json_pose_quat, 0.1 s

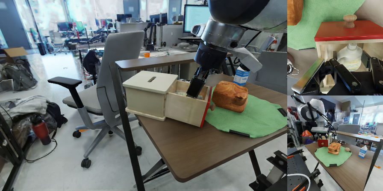R 586 177 68, 20 18 -96, -67 74 0, 55. Camera 265 454 281, 84 -31 -46, -36 -93 -2
{"arm": {"position": [0.586, 0.177, 0.068], "rotation": [0.128, -0.354, 0.925, 0.049], "gripper": 0.055}}

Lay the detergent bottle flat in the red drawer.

{"arm": {"position": [0.584, 0.176, 0.070], "rotation": [0.124, -0.358, 0.924, 0.047], "gripper": 0.068}}
